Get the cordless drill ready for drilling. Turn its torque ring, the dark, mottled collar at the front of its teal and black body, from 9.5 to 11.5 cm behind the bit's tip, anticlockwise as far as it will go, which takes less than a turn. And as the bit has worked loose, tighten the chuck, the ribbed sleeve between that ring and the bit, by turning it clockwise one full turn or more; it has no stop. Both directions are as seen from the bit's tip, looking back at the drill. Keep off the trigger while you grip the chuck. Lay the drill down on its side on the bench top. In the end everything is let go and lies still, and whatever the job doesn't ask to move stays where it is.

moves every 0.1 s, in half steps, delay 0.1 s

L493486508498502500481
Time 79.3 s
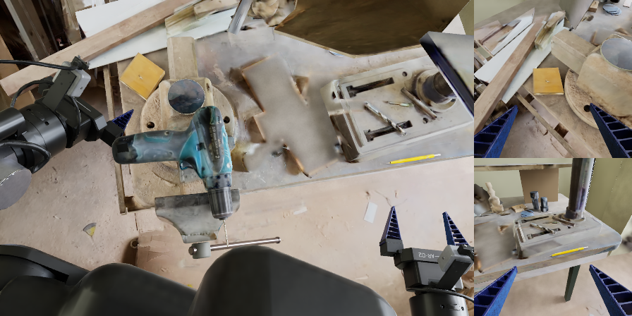C575 R611684269509526596600498491104e593637141 L460687322547559566581500442103e401658221

L489474515496504501481
L484436528494512501488
L485408532492518500500
L497384525500524500500
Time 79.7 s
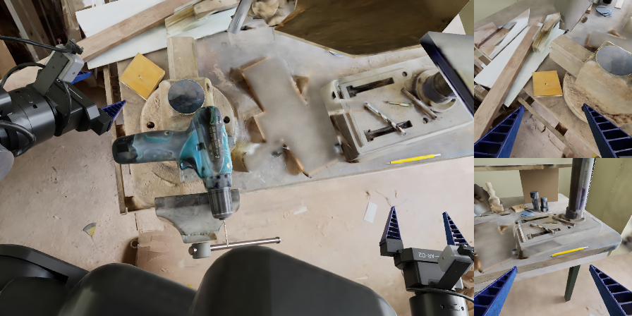C575 R611684269509526596600498491104e593637141 L458676326553562558576496435085e396652230

L514382507503528497500
L533388483507534496500
L546396465510536498500
L557414442510540500500
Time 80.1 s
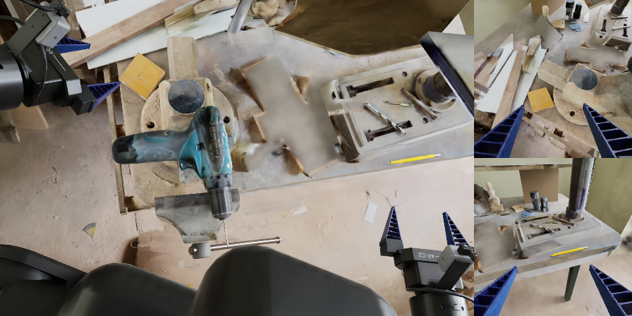C575 R611684269509526596600498491104e593637141 L465654322567559545558497418085e391642242

L560428429510544500500
L558456411507548505500
L554476400508548507500
L540502403505544511500
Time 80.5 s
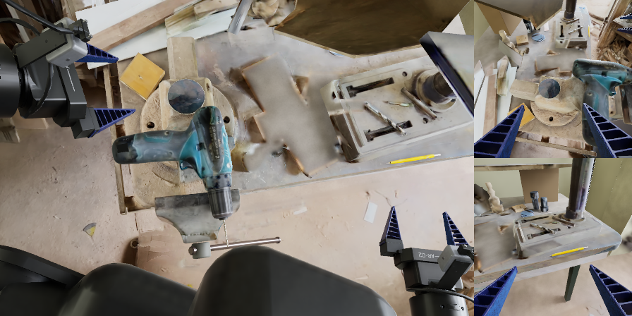C575 R611684269509526596600498491104e593637141 L477644304577559523527502404085e390638248

L526520412503540514500
L513524438500526510500
L506520462499516506500
L502510483498508502500
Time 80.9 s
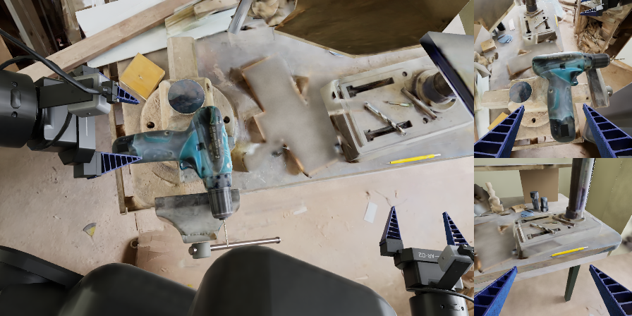C575 R611684269509526596600498491104e593637141 L480647291576564509507505400085e390638250

L501504494
hold
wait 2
L508514500
L516528500502498500500
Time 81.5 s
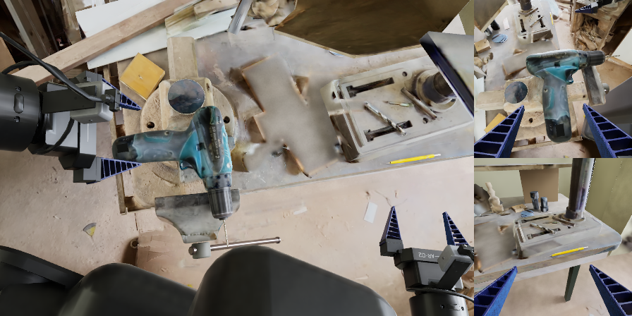C575 R611684269509526596600498491104e593637141 L481649291576564508506504400085e391639249

L528548498
L536562496502498498500
L536562496
L532554495502500498500
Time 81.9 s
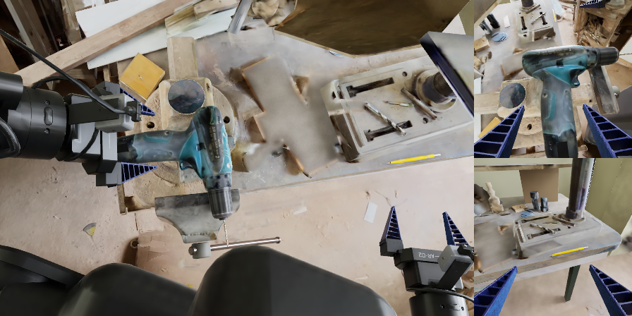C575 R611684269509526596600498491104e593637141 L487660291577564510508506401085e392643247

L526540498
L524532497
L518520500
L512512499
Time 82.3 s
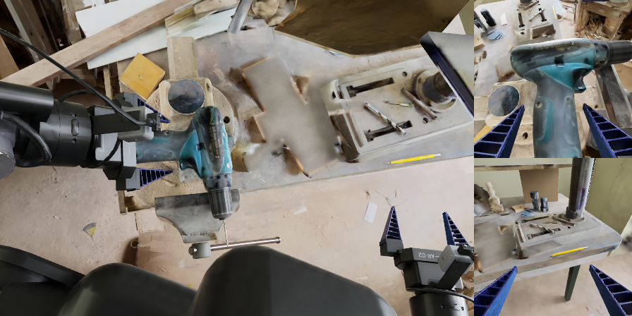C575 R611684269509526596600498491104e593637141 L492667291577563511508507401085e393646246

L506504501500500500460
L504502499500500500460
L502500500500500500460
L500500502500500500460
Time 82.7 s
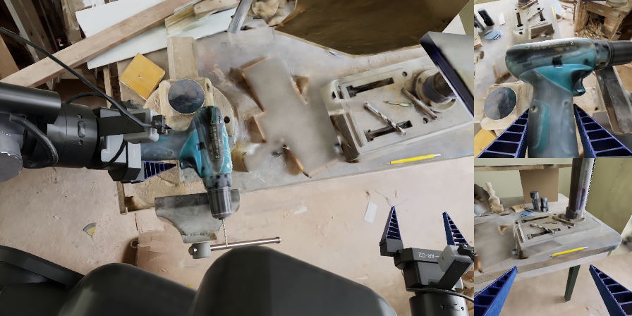C575 R611684269509526596600498491104e593637141 L492667291577563510508506401057e394646247

L500500502500500500460
L500500502500500500460
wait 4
R493500506499500506500 L498492502
R486500511496500511500 L499486504500498500490
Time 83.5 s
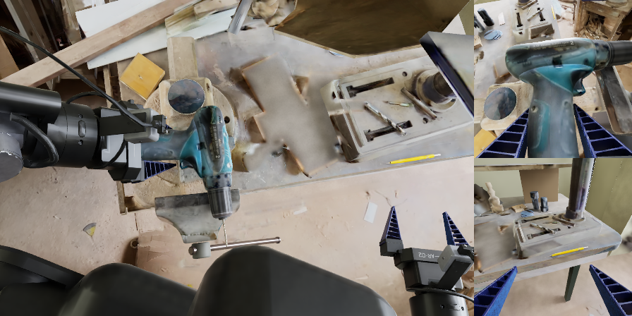C575 R611685269509527596600500491104e594637142 L492667291577563510508506400057e393646247

R469498527493500524500 L496466511498492498490
R455496538491500535500 L498448517495488495490
R435490549488500548500 L494434528492480492490
R422488556484502559500 L488430537488474490490
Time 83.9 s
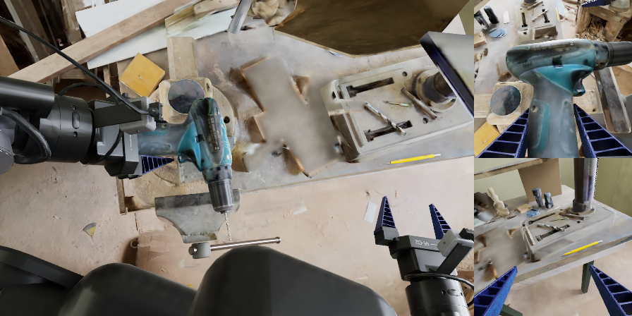C575 R603685276503536593596524488104e600638147 L491660294576563513517500401057e393643250

R412482558483502561500 L485434542487470488490
R410478557481500564500 L484442540485468489490
R409472553479500564500 L482450539485468489490
R413470550479502562500 L482454539485468489490
